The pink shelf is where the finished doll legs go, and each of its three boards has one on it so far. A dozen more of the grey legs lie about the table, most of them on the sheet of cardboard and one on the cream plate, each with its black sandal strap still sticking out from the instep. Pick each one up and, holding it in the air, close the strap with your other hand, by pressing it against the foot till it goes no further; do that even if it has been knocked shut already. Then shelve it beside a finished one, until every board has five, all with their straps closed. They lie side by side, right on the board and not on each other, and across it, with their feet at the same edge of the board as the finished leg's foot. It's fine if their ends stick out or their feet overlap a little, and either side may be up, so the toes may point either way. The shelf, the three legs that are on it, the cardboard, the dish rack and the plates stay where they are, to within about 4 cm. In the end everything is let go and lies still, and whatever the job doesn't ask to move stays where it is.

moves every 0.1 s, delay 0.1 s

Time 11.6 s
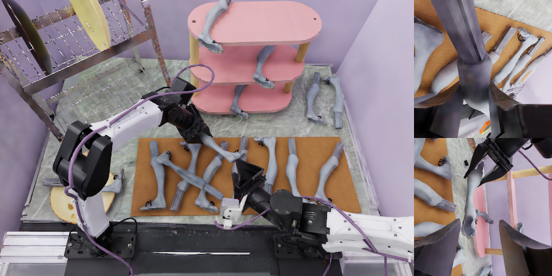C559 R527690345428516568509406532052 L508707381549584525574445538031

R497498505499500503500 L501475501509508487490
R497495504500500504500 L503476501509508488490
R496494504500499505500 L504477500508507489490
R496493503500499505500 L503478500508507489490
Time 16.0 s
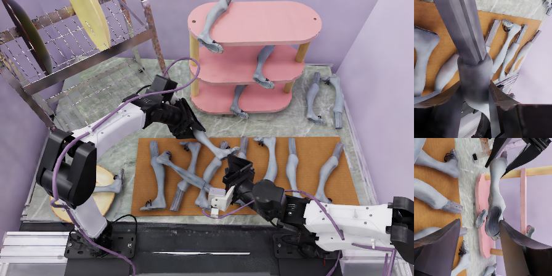C559 R522697353432523570506407536052 L503700382561574529569433527031

R485481506504498506500 L506498494499502498490
R487480504504497507500 L507498493499503497490
R488479502504497507500 L509497492499504497490
R488478501504496507500 L509497491499504496490
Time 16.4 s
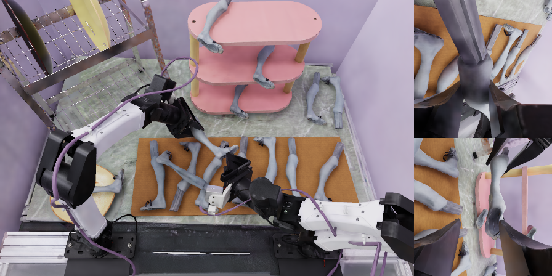C559 R521698355434524571506407536052 L502700383559574531569433528031

R488478500504496507500 L509497490499504497490
R488478500504496507500 L509497490498504497490
R488478500504496507500 L509498490498504497490
R488478500504496507460 L509497490498504497490
R488478500504496507460 L509497490498504497490
R489481499503496506460 L510497490498504496490
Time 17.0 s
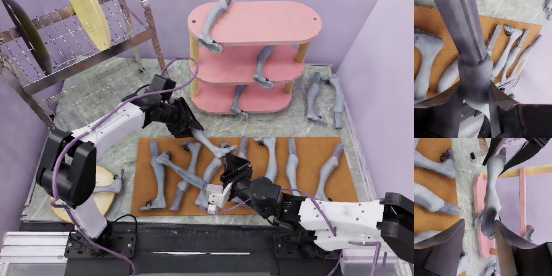C559 R521696355434521572508407535027 L502701383559575531570434527031

R491491496502495503485 L511495492498503495490
R491492496501495503493 L512495491498504495490
R491493496501495502500 L512495491498504494490
R492493496501496502500 L511495491498504494490
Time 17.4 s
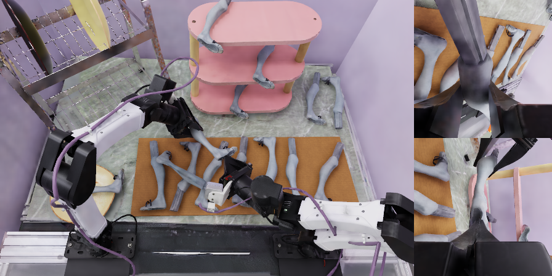C559 R521694356433519572509406534000 L501701383558575531571434527031

R492493496501496502500 L511495491498503495490
R492493496501496502500 L511495491498503495490
R492493497501496502500 L511495491498503495490
R492493497501496502500 L511495491498503495490
R492493497501496502500 L511495491498503495490
R492493497501496502500 L511495491498503495490
R492493497501496502500 L511495491498504495490
R492493497501496502500 L511495491498504495490
R492493496501496503500 L511495491498504495490
R499496492500496501500 L511495491498504495490
R505499488499497499500 L511495491498503495490
R506499488 L511495491498503495490
R509501487 L509496492499503496490
R510503487 L505498496499502497490
R511505487 L503499497
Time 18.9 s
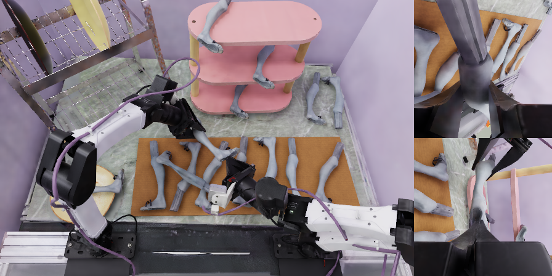C559 R522691353432518571509406533000 L504700381562573528569432526031

R510507490
R510510493499501498530 L498501503
R512514494498502497530 L494503505501498502490
R513515494498502496525 L493503505501497502490
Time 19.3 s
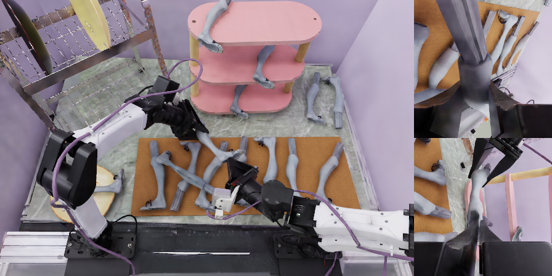C559 R522688350429515569512406532016 L506699379565572525567430525031

R513515493498502496538 L493504506502497503490
R513516494498503497536 L493504506502497503490
R512519497498504496525 L493504506502497503490
R512521500498504495500 L493504505502498503490
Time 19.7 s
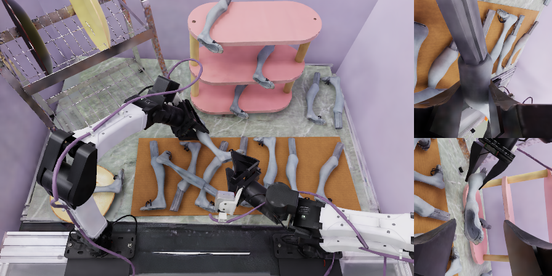C559 R523685348426512567513406532064 L506699379565572525567430525031

R512523502498505494500 L495503504501498502490
R511522502498505494500 L497501503
R511522501498505494500 L498500502
R511522502498505494500 L498499501
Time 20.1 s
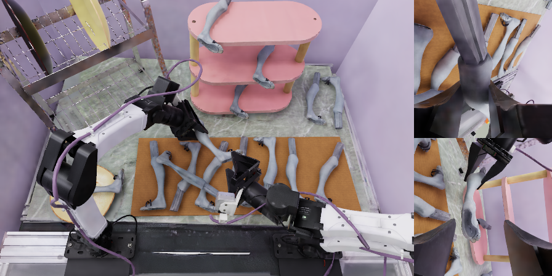C559 R523685348427512567513406532065 L505700380563573527568431526031

R510519501498504495500
R507511501498503497500
R503504501
hold
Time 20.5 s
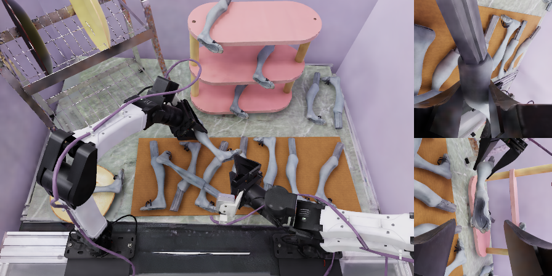C559 R526691348430517569510406533065 L505700380563573527568432526031

hold
hold
hold
R492496503501498503500
R486492507502497505500
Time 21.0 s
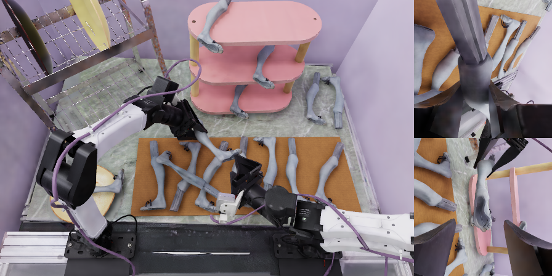C559 R526691348430517570510406534065 L505700380563573528568432526031

R483492511503497506500
R482493513503497505500
R486488509504497506500
R487485507504497506500
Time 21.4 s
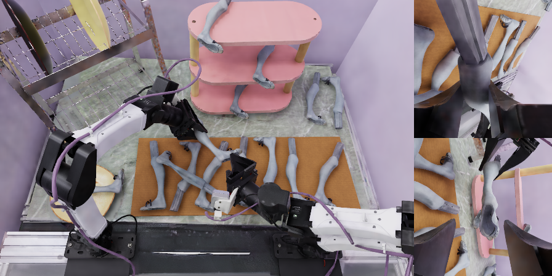C559 R523694351431520570509407535065 L505699380563573528568431526031

R487483507504497507500
R488487508504498505500
R489488509504498504500
R489486508504498504500
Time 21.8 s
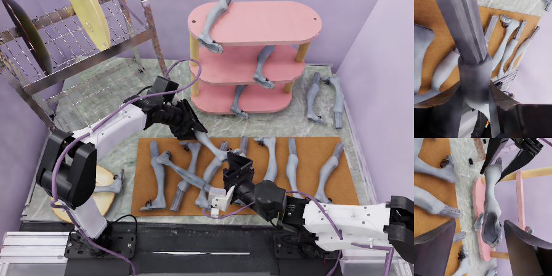C559 R521696353431519569509407535065 L505699380563573528568431526031

R489485508504498504500
R491485506503498504500
R492484505503498504500
R493483504503498504500
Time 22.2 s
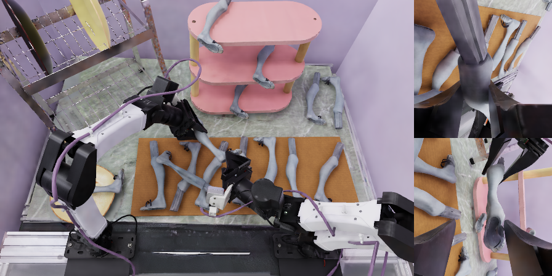C559 R520697354431520570509407535065 L505700380563573528568432526031

R493483503503498504500
R492483503503498504500
R493483503503498504500
R493483503503499504500
R493483503503499504500
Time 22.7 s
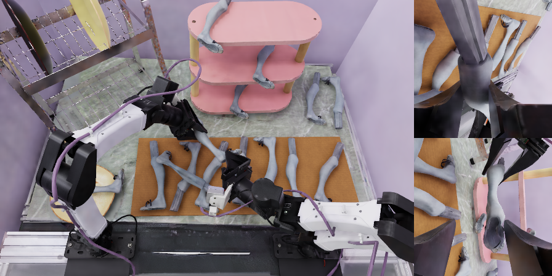C559 R520697354431520569509407535065 L505700380563573528568431526031

R494485502503499504500
R496491501502499502500
R499497501
hold
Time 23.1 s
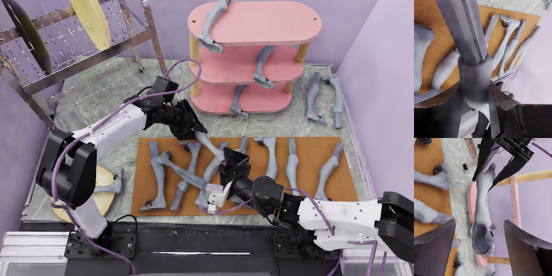C559 R518693355429515569512406533065 L505699380563573528568431526031

hold
hold
hold
R500501500500500500460
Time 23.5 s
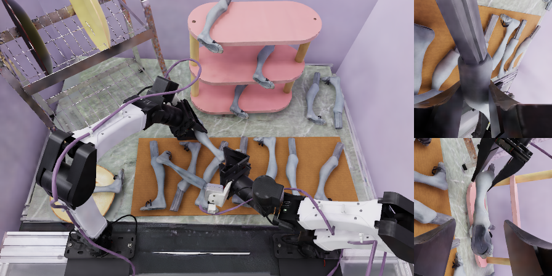C559 R518692355429515569512406532065 L505699380563573527568431526031

R500501500500500500460
R500501500500500500460
R500501499500500500472
R501503499499500499476
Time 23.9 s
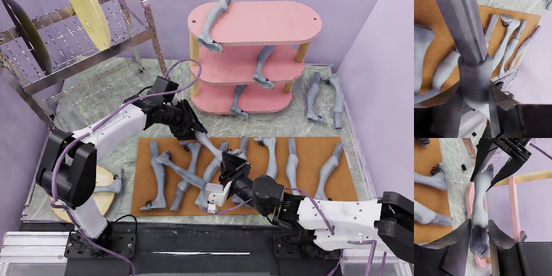C559 R518692355429515569512406532023 L505700380563573527568431526031

R501502499499500499479
R501503499499500499479
R501502499499500499479
R501502499
R501502499
R501502499
R501502499
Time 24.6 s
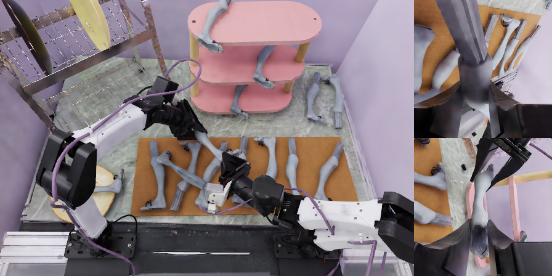C559 R518692355429515569512406532021 L505699380563573527568431526031

R500503500
R500503500
R500503500
R500503500
R500503500
R500503500
R500503500
R500503500
R500502500
R500502500
R500502500
R500502500
R500502500
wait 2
L501500501501500500540
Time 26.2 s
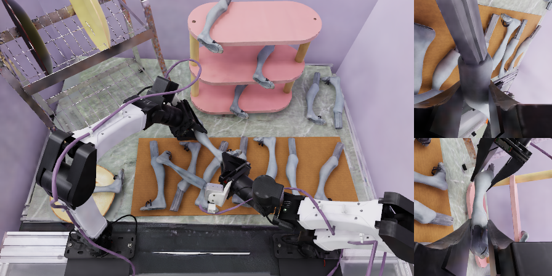C559 R518692355429515569512406533020 L505700380563573527568432526031

L501500501501500500540
L498503495498500504538
R500493500502500503490 L495507489496500509500
R499487500504500505490 L495509482494501514500
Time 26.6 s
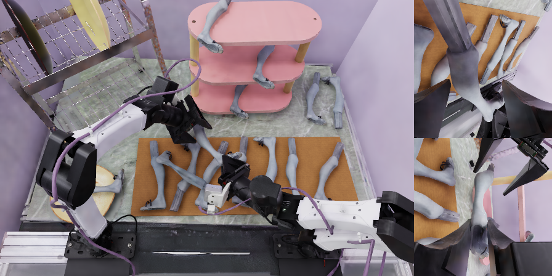C559 R519696355430521569507407536020 L505699380563573528568432527071

R499487500504500505490 L496509477492502518500
R499487500504500505490 L498508474491502519500
R499489500503500504490 L498511474490502520500
R500492500502500503490 L497516474489502522500
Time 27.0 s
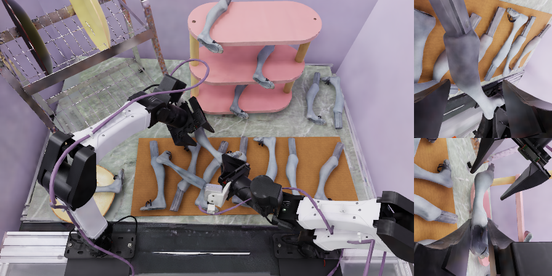C559 R518694355430518569510407534020 L506697376556579525575439527071

R501496500 L497520475488502523500
L498523475487502524500
L497522476487501524500
R501504500 L498521477487501524500
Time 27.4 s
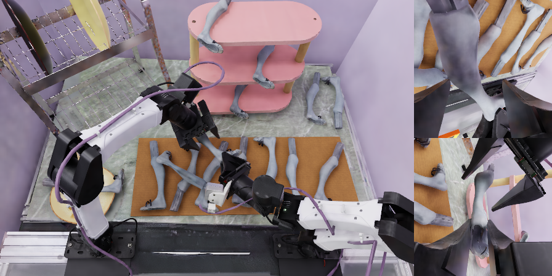C559 R518692355429514569513406533020 L510697371544588519583452528071

R501504500 L498519478488502524500
R501504500 L494518482490501520500
R501504500 L493518483491502519500
R501503500 L492517485491501517500
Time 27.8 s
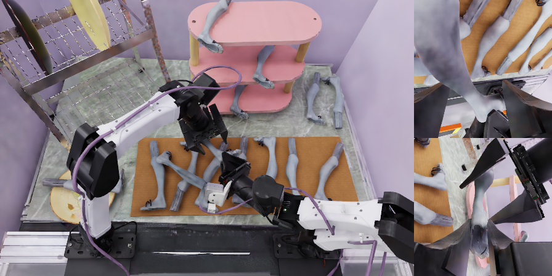C559 R518692355429515569512406533020 L514698367533594512589465529071

R501503500 L496515489492502516500
L495515489493502514500
L494516489494502513500
L493515491495502511500
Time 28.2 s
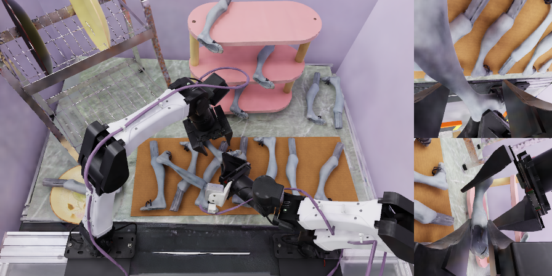C559 R518693355429515569512406533020 L516698366527596509591471530071

L496513493496502510500
L497513494496502509500
L495514494496502509500
L493515493496502509500
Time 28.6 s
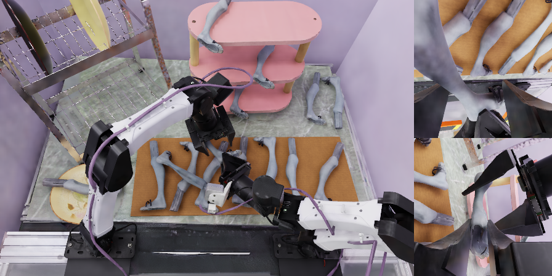C559 R518693355429515569512406533020 L517697366526596509592473529071

L492515493496502509500
L492515493496502508500
L492514493496502508500
L492514493496502508500
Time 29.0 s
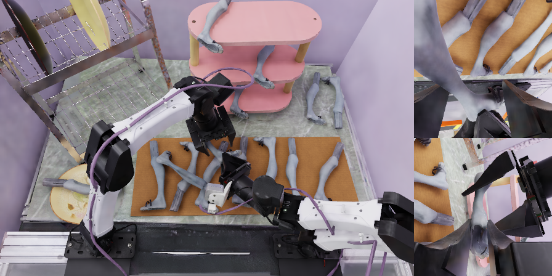C559 R518693355429515569512406533020 L518698366525596509592474529071

L492513494497502507500
L494509495498501505500
L495503497499501503500
L497501499
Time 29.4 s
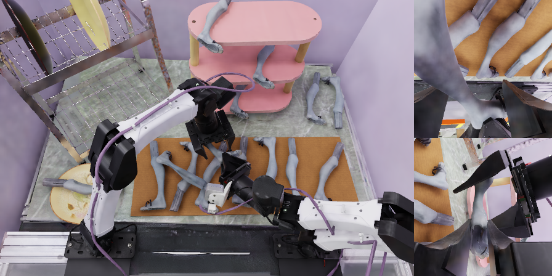C559 R518693355429515569512406533020 L516701364520598506593480530071

L498501499
hold
hold
hold
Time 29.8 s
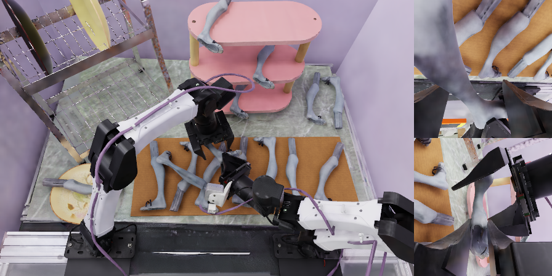C559 R518693355429515569512406533020 L515701364518598505594481529071

L501501498
L502502495
L502503493
L502502490
L502501489
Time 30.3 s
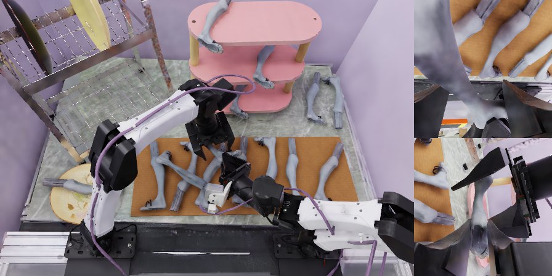C559 R518693355429516569511406533020 L516702364518598505594482528071

R499498500 L502498488
R499497500 L503496489
R499496501 L502494489
R499495501 L502493489499499497500
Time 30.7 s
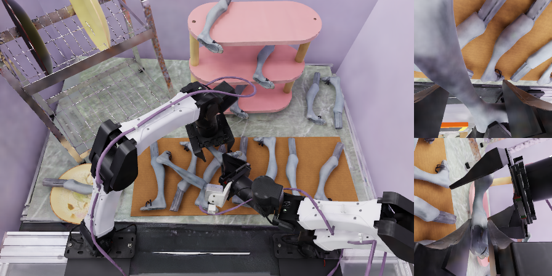C559 R519694355429517569510406534020 L515704363516599507594483528071

R499495501 L502493489499500497500
R499495500 L502492489499500497500
R499495500 L503492490499500497500
R499495501 L503493491
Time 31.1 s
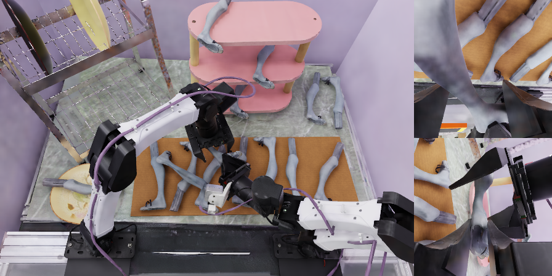C559 R518694355429517569510406534020 L515703363517598508594482529071

R499495501 L503497493
R499496501 L501501497
R499496501 L501502497
R499496501 L501502498
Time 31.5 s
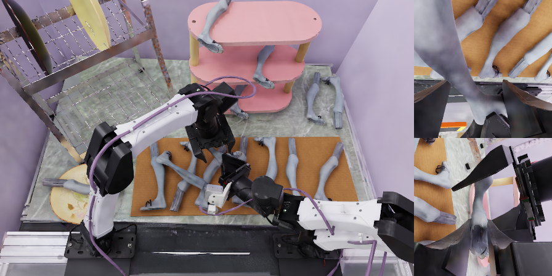C559 R518694355429517569510406534020 L516701362518598508594480529071

R499496501 L501502498
R499496501 L501502498
R499496501 L501502498
R499496501 L501502498
R499496500 L501502498
R499497500 L501502498
R499497500 L501502498
R499497500 L501502498
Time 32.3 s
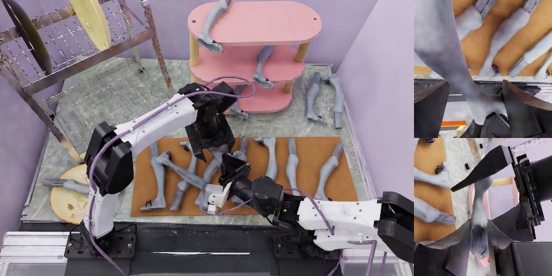C559 R518694355429516569511406534020 L516701362519598508594480529071

R501500498500501500490 L498491500500501499500
R503503496500502499490 L496479502501501499500
R512512488500506496490 L493469503502500498500
R522522482499511493490 L491460505504500497500
R525527484498511491490 L491466507505500498500
R536525489501517490490 L482467509507497502493
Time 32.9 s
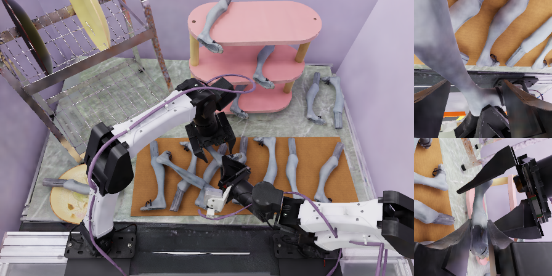C559 R518692351430513570514406531020 L516696359522598502593479529071

R546518495504522489490 L474465509509494504493
R545503503506522490490 L469468507509491506489
R538490511507519492490 L467473505509489507493
R532481519507517493490 L466480505509487509495
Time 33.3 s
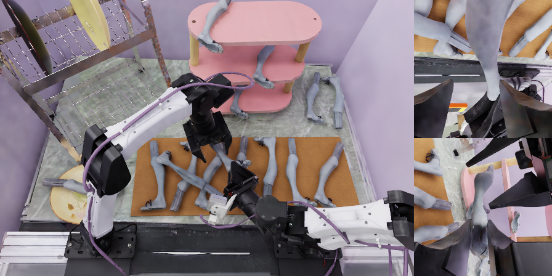C559 R525690348440508580519405524020 L513690355521598500593480530061

R523488517505514491490 L471488509509488509500
R517483518505511493490 L470497511509487511495
R513478521505509494490 L470502512508487511495
R515473525505509495490 L469503511508486512500
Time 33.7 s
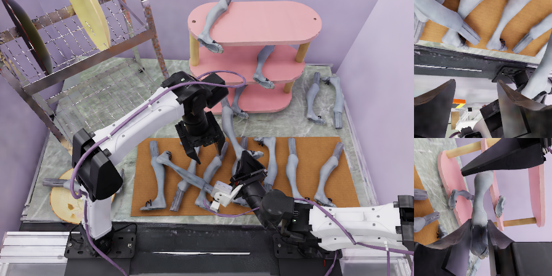C559 R532682354453502588523404515020 L509686352517598500592484537055

R509477520504506496490 L473500513509488510500
R508480521503503497490 L474500516510487510500
R507486526502503497490 L474502518510486511500
R510485533501504498490 L472506518510484512500
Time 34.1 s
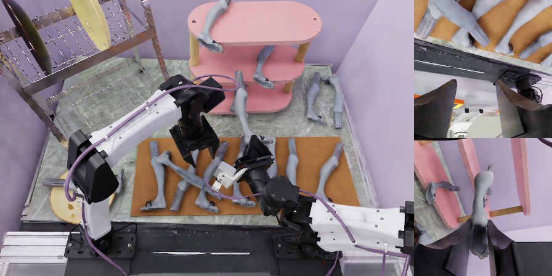C559 R538673362463496593526404507020 L505688350512599499589490544054

R505489526501502498490 L474504519510486511500
R503493527499500498490 L474505520510486511500
R504498530498500498490 L475505523510486511500
R509499538497501499490 L474508523510485512500
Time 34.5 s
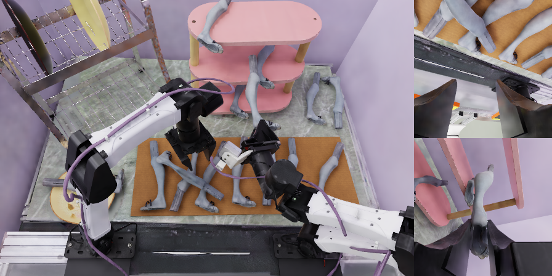C559 R543669372472493596528404502020 L502691350506600499586496551054

R505501529497500500490 L476506523510487511500
R504501528497498501490 L475507524510486511500
R505501529496498502490 L474509525510486511500
R510500537496500503490 L472512525510485513500
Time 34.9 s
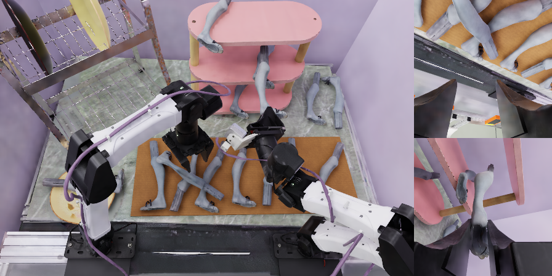C559 R549668382478494597529404501020 L500694350501600498581500558054

R508501530496500503490 L475509525510487511500
R507502529496499503490 L476509526511487511500
R507502530496498504490 L476512526511486512500
R514501537496500504490 L475515527510485513500
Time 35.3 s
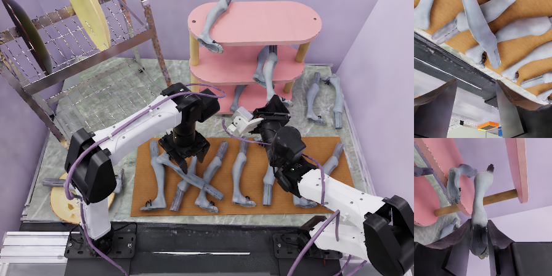C559 R554667392483495598531405501020 L497697350495600497576506565054

R511502529496500504490 L478512527511488511500
R509503528496499504490 L480514528511488512500
R510503529495499505490 L480518527511488513500
R514502535495500505490 L480521527510487514500
